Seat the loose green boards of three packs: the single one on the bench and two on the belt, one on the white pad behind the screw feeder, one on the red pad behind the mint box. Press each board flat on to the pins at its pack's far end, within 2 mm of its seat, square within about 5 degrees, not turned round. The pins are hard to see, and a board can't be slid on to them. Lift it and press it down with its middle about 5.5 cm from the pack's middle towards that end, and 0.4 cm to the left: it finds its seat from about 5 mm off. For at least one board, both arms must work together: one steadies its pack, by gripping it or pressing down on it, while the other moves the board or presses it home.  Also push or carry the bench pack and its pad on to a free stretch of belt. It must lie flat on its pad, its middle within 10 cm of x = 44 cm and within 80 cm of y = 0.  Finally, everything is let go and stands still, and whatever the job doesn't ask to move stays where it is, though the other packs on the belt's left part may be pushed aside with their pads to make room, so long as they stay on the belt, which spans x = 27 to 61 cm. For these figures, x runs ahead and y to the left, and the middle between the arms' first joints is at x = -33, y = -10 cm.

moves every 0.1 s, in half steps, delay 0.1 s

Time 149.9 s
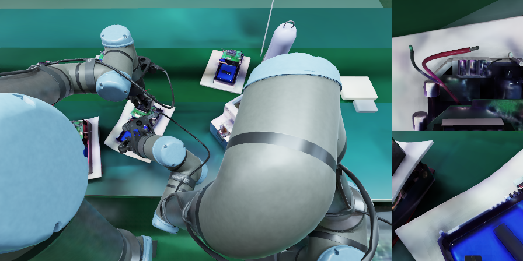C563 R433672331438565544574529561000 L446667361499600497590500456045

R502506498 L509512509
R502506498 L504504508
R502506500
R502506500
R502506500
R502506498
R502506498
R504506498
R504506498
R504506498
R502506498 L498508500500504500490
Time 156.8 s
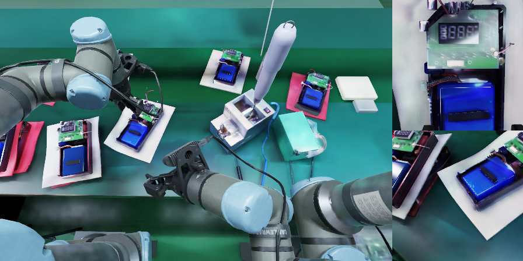C563 R473638293439565545574528560088 L440651342500600500590500456059

L443538389
L443540387
L454558407
L466574432
L484592471
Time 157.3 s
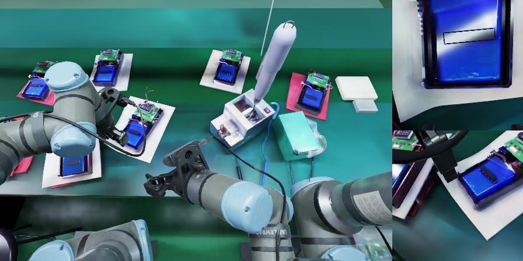C563 R473638293439565545574528560088 L429663319500600500590500456059

L493596490
L505582510
L507564512
L511536521
L514520527
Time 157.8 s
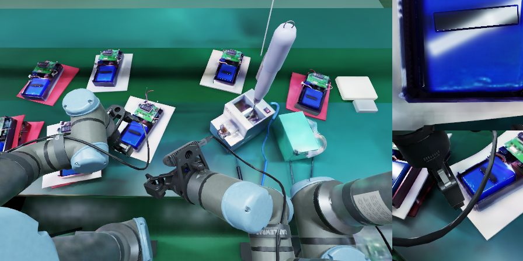C563 R473638293439565545574528560088 L429679320500600500590500456059

L518506539498498500500
L521502543
L530502558
L538500572500498500500
L543500584500496500500
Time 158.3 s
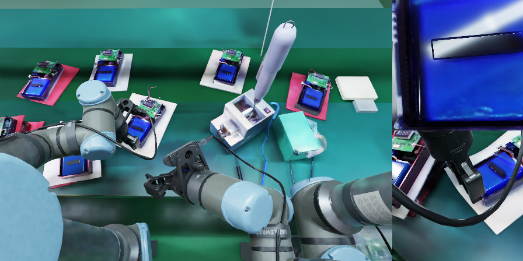C563 R473638293439565545574528560088 L434680329500600499590500457059

L543500582
L541502582500496500500
L541502582
L541500582500496500500
L541500582
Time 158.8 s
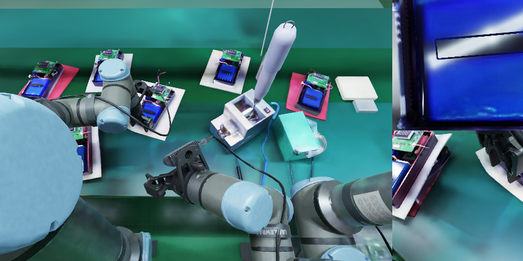C563 R473638293439565545574528560088 L443680348500600499591500459059

L541500584500496500500
L541502584500496500500
L539502584
L539502584500496500500
L537502584
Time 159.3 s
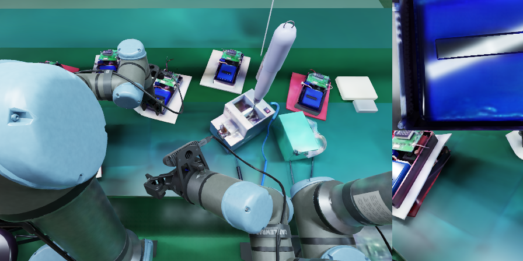C563 R473638293439565545574528560088 L453680369500600499593500462059

L539502584500496500500
L537502584500496500500
L537502584
L535502580500496500500
L535502576
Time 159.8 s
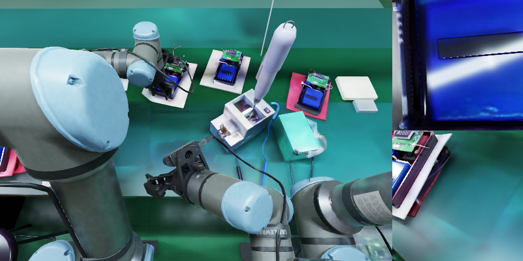C563 R473638293439565545574528560088 L460680386500600500594500465059

L526502557
L519502541500498498500
L509502519
L507502510
hold
